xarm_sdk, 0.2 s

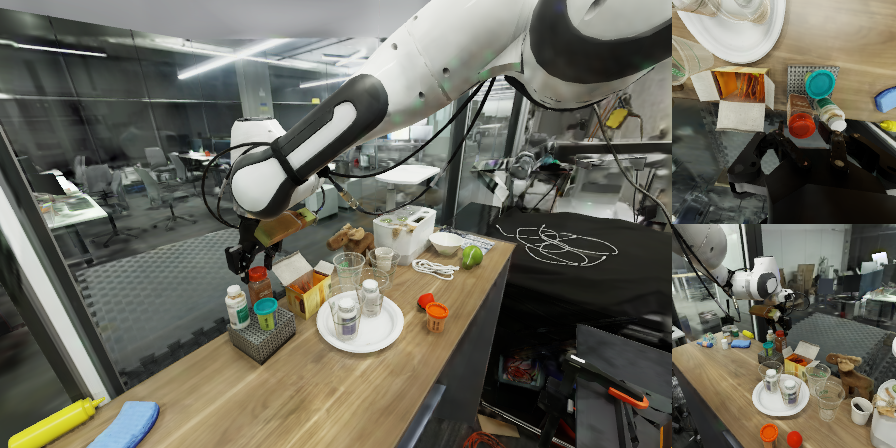R 794 165 161, 21 3 -98, -13 99 0, 58. Camera 286 427 488, 64 -68 -37, -74 -67 -4
arm.set_servo_cartesian([794.1, 164.8, 161.5, 180.0, 12.1, -172.7])
arm.set_gripper_position(602)

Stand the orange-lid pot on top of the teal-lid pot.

arm.set_servo_cartesian([788.6, 164.7, 171.9, 179.9, 12.0, -172.8])
arm.set_gripper_position(606)
